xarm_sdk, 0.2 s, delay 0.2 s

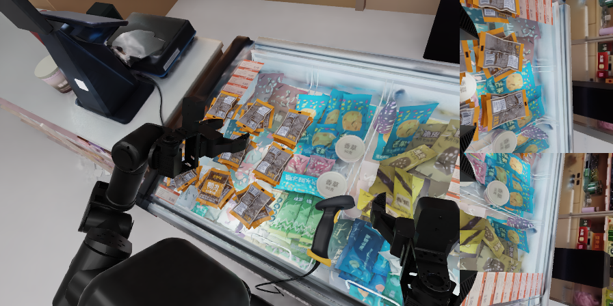R 430 -201 170, 83 24 -50, 26 -96 -3, 94. L 468 241 138, 79 -16 -59, -17 -98 5, 94. Camera 145 -164 820, 30 47 -83, 48 -82 -30
right.set_servo_cartesian([430.1, -200.8, 170.1, -176.2, -60.2, 11.9])
right.set_gripper_position(850)
left.set_servo_cartesian([467.7, 241.2, 137.7, 175.4, -53.4, -6.0])
left.set_gripper_position(850)

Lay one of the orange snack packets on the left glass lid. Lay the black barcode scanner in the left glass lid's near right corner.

right.set_servo_cartesian([395.7, -131.2, 114.0, -179.4, -38.4, 10.0])
left.set_servo_cartesian([522.0, 201.7, 103.4, 178.3, -37.5, -4.1])
